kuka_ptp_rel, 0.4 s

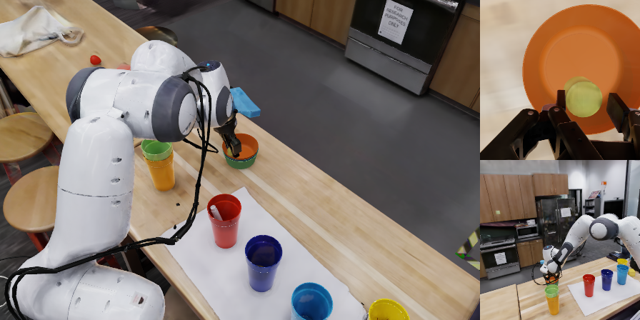R joints 23 34 -4 -106 -13 147 -125, 639 208 61, 16 -10 -98, -42 -91 2, 49. Camera -75 -370 972, 55 42 -72, 61 -79 0

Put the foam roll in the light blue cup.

PTP_REL {A1 -0.51, A2 0.23, A3 0.47, A4 0.28, A5 0.24, A6 -0.26, A7 -0.60}
GRIP(44.8)
